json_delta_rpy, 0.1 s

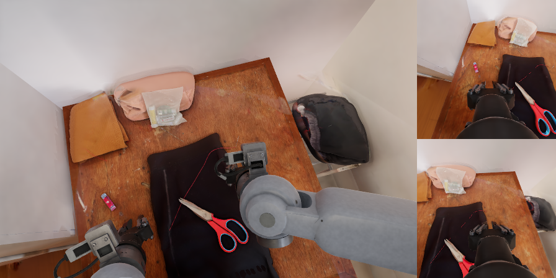R 472 -121 42, 42 -6 -91, -8 -100 3, 17. L 405 164 44, 42 4 -91, 18 -98 3, 27. Camera 356 -8 752, 27 -8 -96, -26 -96 0

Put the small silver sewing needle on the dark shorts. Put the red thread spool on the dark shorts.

{"right": {"position": {"x": 4.8, "y": -0.9, "z": -1.0}, "rotation": {"roll": 0.6, "pitch": 0.5, "yaw": -1.7}, "grip": 0.20}, "left": {"position": {"x": 2.4, "y": 6.5, "z": -1.7}, "rotation": {"roll": 0.0, "pitch": 0.7, "yaw": 2.3}, "grip": 0.37}}
